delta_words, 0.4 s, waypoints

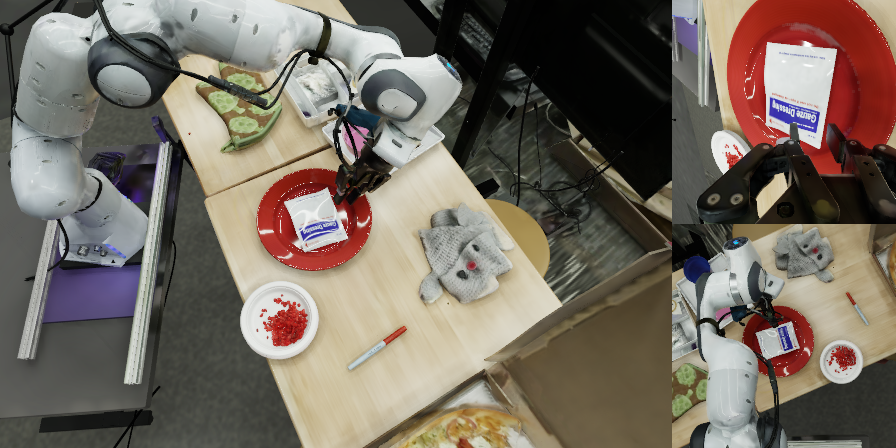R 13 839 489, -53 80 -28, 74 60 32, 34. Camera 915, -1 89 45, 100 1 0

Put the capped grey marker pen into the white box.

R right 20 up 7 near 110 tipnear 3 cw 28 tipright 13 open 1
